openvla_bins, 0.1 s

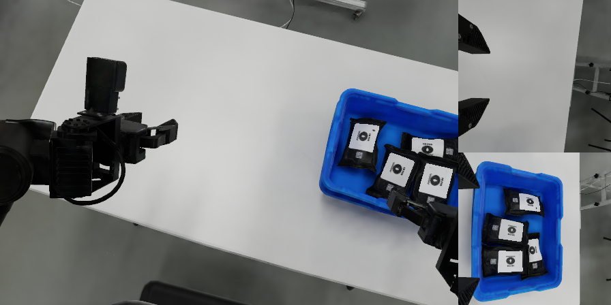R 343 78 776, 14 -24 96, 97 25 -8, 103. L -132 -53 804, 27 -25 93, 95 20 -22, 59. Camera 1013, 0 -30 -95

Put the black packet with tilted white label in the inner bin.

128 128 128 128 128 128 255 128 128 128 128 128 128 147
